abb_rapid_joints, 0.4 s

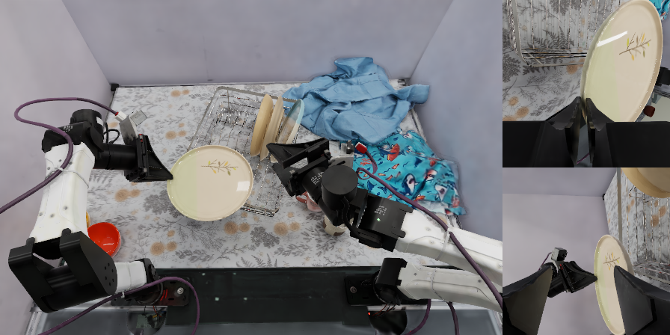R joints 61 57 43 2 34 90, 234 -23 293, 89 43 -17, -10 -19 -98, 69. L joints 14 77 70 -72 48 8, 238 243 214, 33 -68 -66, -11 -72 68, 6. Camera -128 22 849, 52 2 -86, 0 -100 -2
T_ROB_R: MoveAbsJ [60.6,57.1,43.1,1.7,34.1,90.2], vmax, fine, tool0;
T_ROB_R: g_MoveTo 69.5;
T_ROB_L: MoveAbsJ [14.5,76.7,70.4,-71.8,47.7,8.4], vmax, fine, tool0;
T_ROB_L: g_MoveTo 6.2;

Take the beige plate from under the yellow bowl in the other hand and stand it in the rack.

T_ROB_R: MoveAbsJ [60.6,57.2,43.5,2.4,35.0,90.5], vmax, fine, tool0;
T_ROB_R: g_MoveTo 70.4;
T_ROB_L: MoveAbsJ [11.8,77.8,79.7,-64.9,45.1,-12.7], vmax, fine, tool0;
T_ROB_L: g_MoveTo 0.0;
